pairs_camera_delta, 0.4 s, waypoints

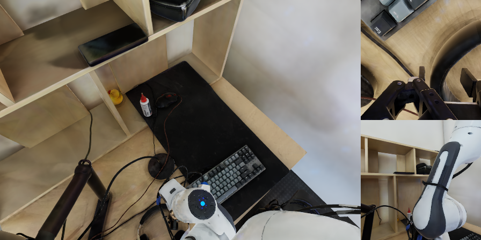R -40 349 769, -27 42 87, -7 89 -45, 53. Camera 885, 1 -46 -89

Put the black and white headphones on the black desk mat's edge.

position x=-13 y=+5 z=+15 rotation rx=-0.4 ry=-0.3 rz=-0.3 grip=-40
